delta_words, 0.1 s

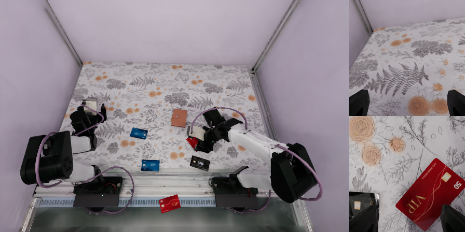R 145 789 296, -40 92 4, 24 6 97, 59. L -362 732 467, -12 27 96, 98 16 8, 73. Camera 850, 4 87 49, 100 -4 0

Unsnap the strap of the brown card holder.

R left 25 up 11 away 43 tipaway 3 ccw 6 tipleft 11 close 1 L right 43 down 2 near 1 tipnear 3 cw 12 tipleft 2 close 9
